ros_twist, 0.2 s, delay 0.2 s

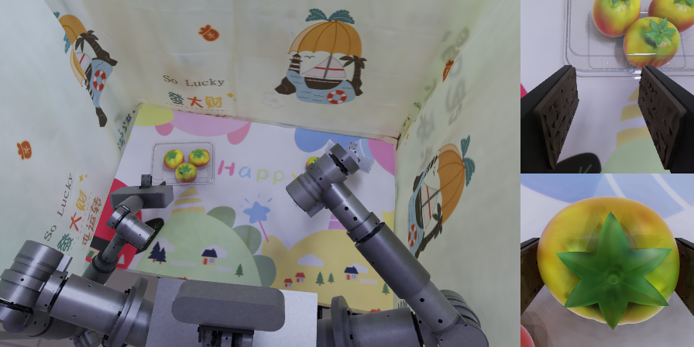R 555 -304 44, 43 -16 -89, -34 -94 0, 71. L 353 306 134, 59 1 -81, 10 -99 7, 36. Camera -35 -39 1180, 40 2 -91, 9 -100 1

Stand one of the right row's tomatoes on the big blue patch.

right_twist: {linear: {x: 0.002, y: 0.002, z: 0.004}, angular: {x: 0.01, y: -0.04, z: -0.01}}
right_gripper: {position: 0.078}
left_twist: {linear: {x: 0.000, y: 0.000, z: 0.000}, angular: {x: 0.00, y: 0.00, z: 0.00}}
left_gripper: {position: 0.036}
